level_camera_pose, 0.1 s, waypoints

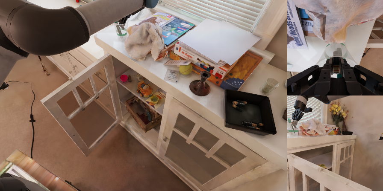R -116 505 879, -26 94 20, -62 0 -79, 13. Camera 993, 0 80 60, 100 0 0
R471626470474594520438500421013

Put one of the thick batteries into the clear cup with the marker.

R471627470474594520438500421018
